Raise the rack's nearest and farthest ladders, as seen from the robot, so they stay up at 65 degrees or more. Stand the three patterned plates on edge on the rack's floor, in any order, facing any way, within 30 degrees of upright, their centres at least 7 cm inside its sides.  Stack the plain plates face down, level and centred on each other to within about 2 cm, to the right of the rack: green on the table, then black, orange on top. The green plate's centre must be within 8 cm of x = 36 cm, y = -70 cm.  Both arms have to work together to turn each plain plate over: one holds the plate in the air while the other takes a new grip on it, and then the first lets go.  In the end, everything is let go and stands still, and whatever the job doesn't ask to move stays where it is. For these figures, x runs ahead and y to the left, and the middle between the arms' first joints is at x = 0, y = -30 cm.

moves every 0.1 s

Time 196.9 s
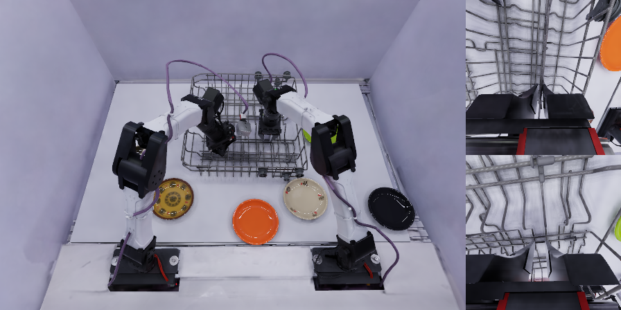C560 R533714388504597523600498491026 L492704365552585495511488401011

R506495493495500496500 L496511474492502504500
R503484494496500498500 L496511475493502504500
R498474499499499500500 L496511475493502504500
R498478500 L496511475493503504500
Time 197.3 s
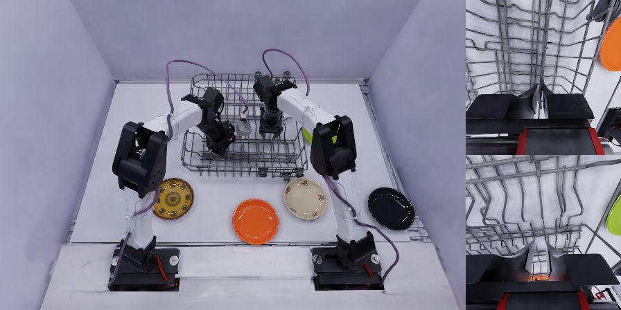C560 R534709387505598521600497491026 L492704365552585495512487401011

R499482500 L496512475493503504500
R500490498 L497512475493503504500
R500494499 L497512475493503503500
R500497500 L497511478493503503500
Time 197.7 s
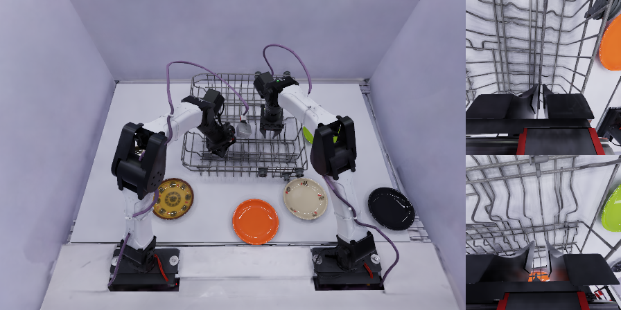C560 R534706386505598520600496491026 L492704364552586496511488401011

R499498501 L497510481493502502500
R499498502 L497509482492502502500
R498498502 L497509482492501502500
R498498502 L497507483492500502500
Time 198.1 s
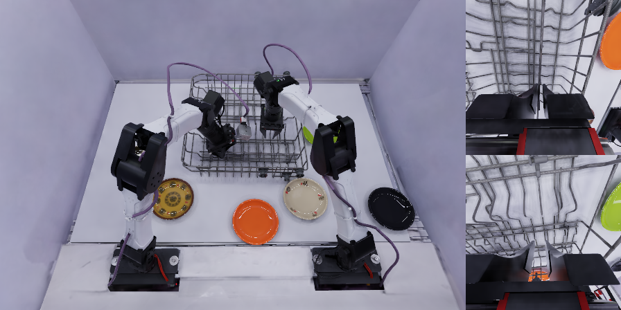C560 R534705386505598520600496491026 L492705363551586495509489401011

L498506485493500502500
L498504487493500502500
R500503499 L498503490494499501500
R500504499 L498502493495499501500
